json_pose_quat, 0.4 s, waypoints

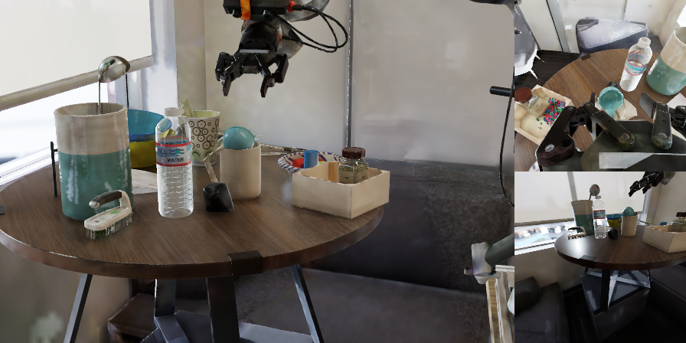R 588 1 201, 1 82 -57, 100 -2 0, 73. Camera 215 1449 461, 23 -94 -27, -97 -23 -1
{"arm": {"position": [0.588, 0.001, 0.201], "rotation": [0.324, -0.633, -0.621, -0.329], "gripper": 0.073}}

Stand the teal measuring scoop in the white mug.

{"done": true}
